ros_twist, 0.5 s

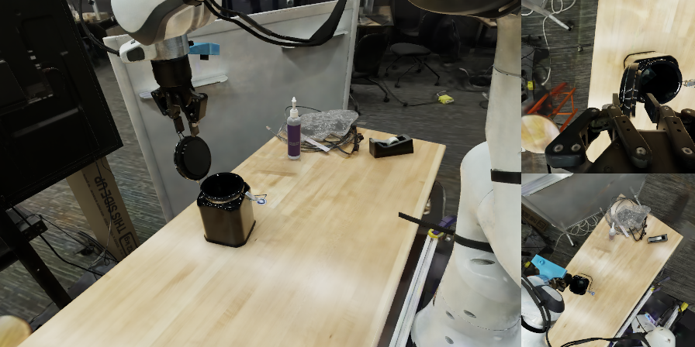R 623 -2 285, 1 -3 -100, -99 -11 -1, 36. Camera 112 421 599, 48 -66 -58, -83 -55 -6

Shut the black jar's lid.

twist: {linear: {x: -0.068, y: -0.009, z: -0.011}, angular: {x: 0.08, y: -0.62, z: 0.00}}
gripper: {position: 0.036}
